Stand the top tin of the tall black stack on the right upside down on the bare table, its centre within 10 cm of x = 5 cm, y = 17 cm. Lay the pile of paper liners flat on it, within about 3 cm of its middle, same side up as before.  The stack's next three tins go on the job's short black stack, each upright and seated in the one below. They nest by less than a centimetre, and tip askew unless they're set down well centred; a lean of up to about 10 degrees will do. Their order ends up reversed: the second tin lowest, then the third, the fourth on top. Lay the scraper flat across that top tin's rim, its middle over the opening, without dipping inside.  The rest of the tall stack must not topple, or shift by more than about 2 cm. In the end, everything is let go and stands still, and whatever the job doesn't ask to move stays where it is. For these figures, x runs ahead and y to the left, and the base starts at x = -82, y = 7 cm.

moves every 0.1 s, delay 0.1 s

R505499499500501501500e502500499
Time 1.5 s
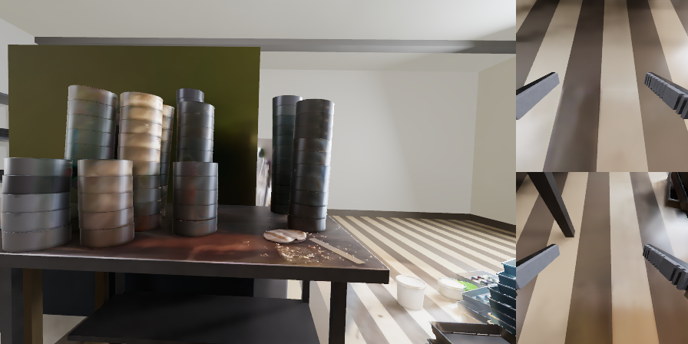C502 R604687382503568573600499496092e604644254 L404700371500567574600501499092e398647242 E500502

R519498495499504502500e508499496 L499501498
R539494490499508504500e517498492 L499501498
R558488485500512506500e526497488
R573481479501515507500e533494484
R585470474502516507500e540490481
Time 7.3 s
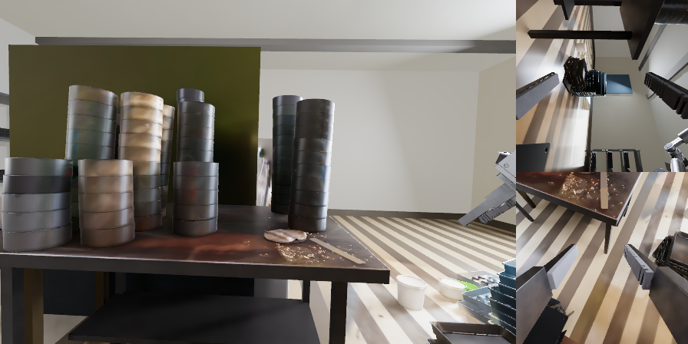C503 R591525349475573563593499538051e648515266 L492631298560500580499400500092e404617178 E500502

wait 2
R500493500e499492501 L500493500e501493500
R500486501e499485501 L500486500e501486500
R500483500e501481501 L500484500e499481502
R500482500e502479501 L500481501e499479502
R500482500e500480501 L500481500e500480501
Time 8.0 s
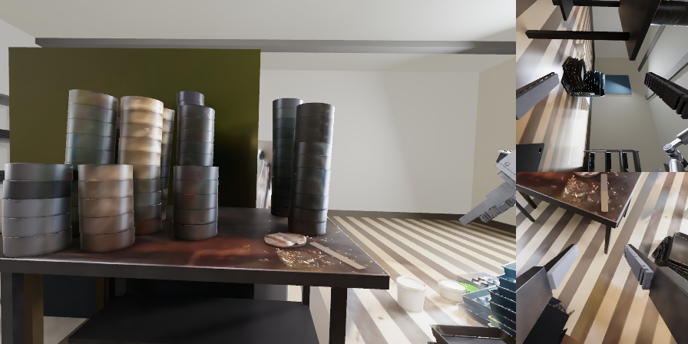C502 R590521351474573563592500538051e647511268 L491626300559500580499400500092e404613180 E500502

R500482500e502480502 L500483500e498479502
R500481500e502479502 L500482500e498478502
R500482500e501480501 L500481500e500479501
R500482500e500480501 L500481500e500481500
R500482500e501480501 L500483500e498480502
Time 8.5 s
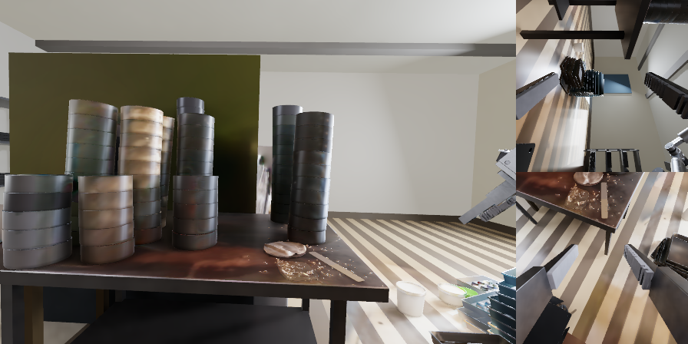C502 R589522352474573563593500538051e646513269 L490627301560500580499400500092e403615181 E500502

R500481500e502479501 L500481500e498478502
R500482500e500480501 L500481500e499480501
R500482500e499481501 L500482500e500481500
R500482500e501480501 L500483499e497480502
R500481500e501479501 L500481500e498479502
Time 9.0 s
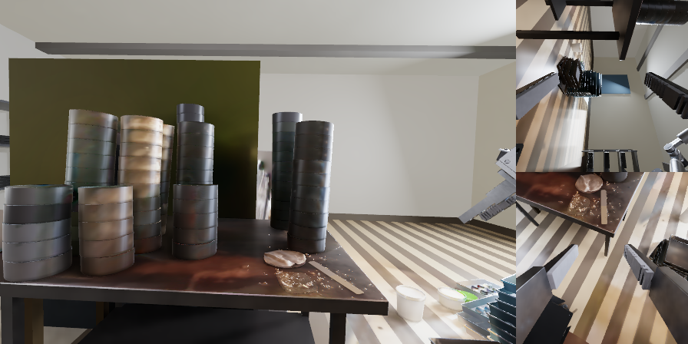C502 R588523350474573563592500538051e644514266 L489628299559500580499400500092e401616179 E500502

R500482500e500480501 L500481500e500480501
R500483500e502480502 L500483499e498480502
R500481500e502479502 L500482500e498478502
R500481501e500479501 L500482501e500480501
R500482501e499480501 L500481500e500481500
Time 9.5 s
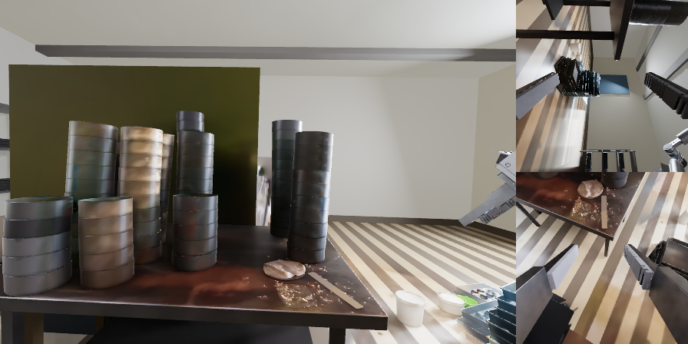C503 R591524354475573563593500538051e648514270 L492629303560500580499400500092e403616184 E500502

R500483500e502481501 L500482500e498480502
R500481500e502479501 L500482500e498478502
R500481500e500480501 L500482500e500480501
R500482500e499481501 L500481500e500481500
R500483500e501481501 L500483500e498480502
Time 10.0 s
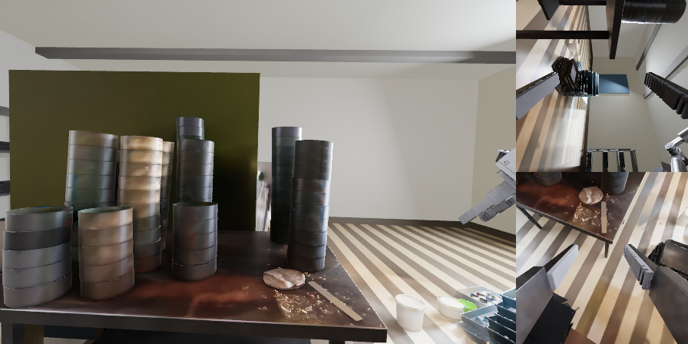C502 R591521351474573563593500538051e647512267 L491627300560500580499400500092e403614180 E500502

R500482500e502479501 L500482500e498479502
R500481500e500480501 L500481500e500480500
R500482500e502480502 L500483500e498479502
R500481500e502479501 L500482500e498478502
R500482500e501480501 L500481500e499479501
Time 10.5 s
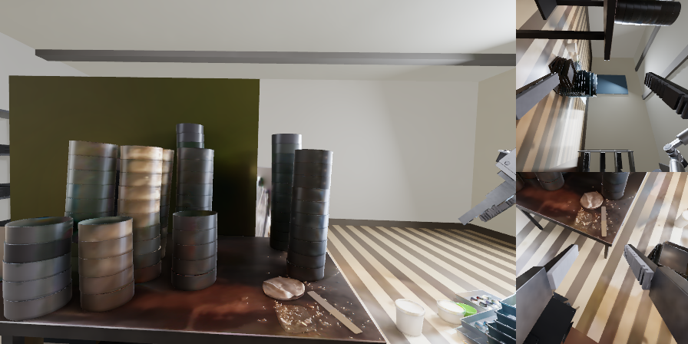C502 R590520353474573563592500538051e647510270 L491625303559500580499400501092e404612182 E500502

R500482500e500481501 L500481500e500481500
R500482500e501480501 L500483500e498480502
R500481500e502479501 L500481500e498478502
R500482500e500480501 L500481500e499480501
R500482500e499481501 L500482500e500481500
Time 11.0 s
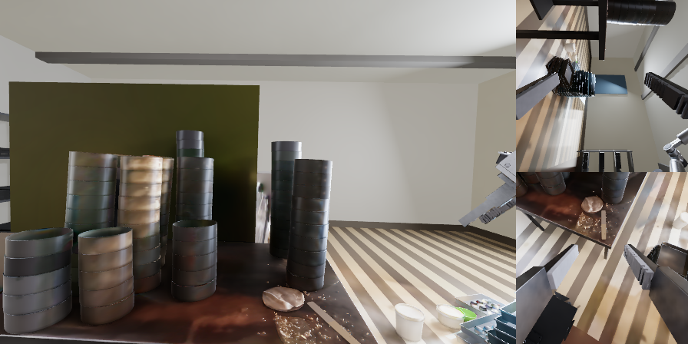C502 R591524354474573563592500539051e648514272 L492629303559500581499400500092e406616182 E500502

R500482500e501480501 L500483499e497480502
R500481500e501479501 L500481500e498478502
R500482500e500480501 L500481500e500480500
R500482500e499481501 L500482500e500481500
R500482500e501480501 L500483500e498480502
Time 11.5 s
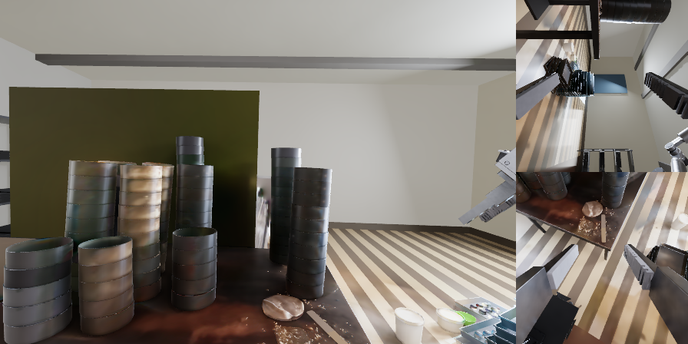C503 R588522352474573563592500538051e645512269 L489627301559500581500400500092e402614181 E500502

R500481500e502479501 L500481500e498479502
R500482500e500480501 L500481500e499480501
R500483500e502480502 L500484499e497480502
R500481500e502479502 L500481500e498478502
R500482500e500480501 L500481500e500479501
